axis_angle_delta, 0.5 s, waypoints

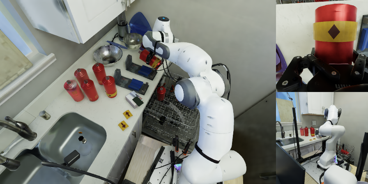R 526 -565 136, 17 -1 -99, 7 100 0, 82. Camera 249 197 878, 25 -50 -83, -89 -45 0

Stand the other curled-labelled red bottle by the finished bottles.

position: 0.5 1.5 1.5; rotation: -0.09 -0.87 0.48 3.8; gripper: 6.0
